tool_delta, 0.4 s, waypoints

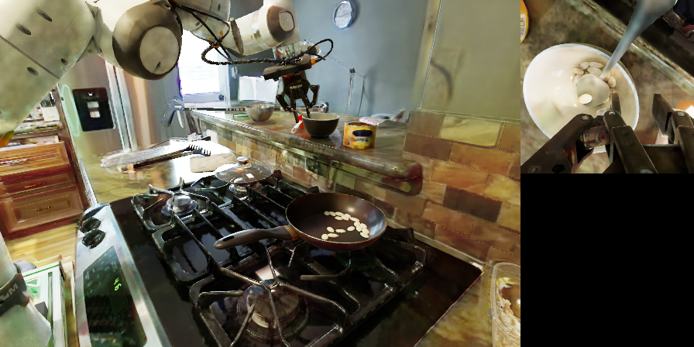R 133 165 890, 25 97 -1, -90 24 35, 37. Camera 395, -1 37 93, 100 2 0

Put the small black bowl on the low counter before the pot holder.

R499497512501498501501
